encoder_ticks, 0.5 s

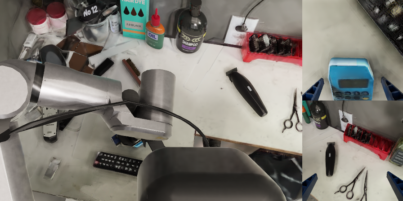R joints 21 -72 -72 -117 74 -79 78, 345 -410 233, 76 31 -57, 39 -92 2, 101. L joints -118 44 -93 -113 -83 -76 -40, 341 59 20, 20 14 -97, -59 81 -1, 79. Camera 3 41 831, 47 -3 -88, -1 -100 3
2287,1232,1231,713,2885,1147,2933,101,703,2547,989,766,1100,1180,1598,79

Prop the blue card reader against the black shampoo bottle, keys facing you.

2287,1232,1231,713,2885,1147,2933,101,697,2542,967,766,1100,1200,1595,80
